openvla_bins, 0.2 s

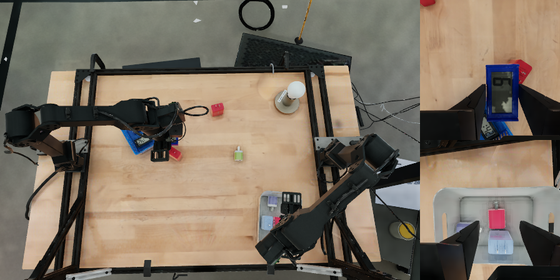R 246 258 834, 25 25 93, -9 97 -24, 44. L -139 -2 917, 23 27 94, 1 96 -28, 34. Camera 996, 1 -26 -97

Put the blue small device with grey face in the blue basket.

128 128 128 128 128 128 140 87 103 137 129 117 87 0
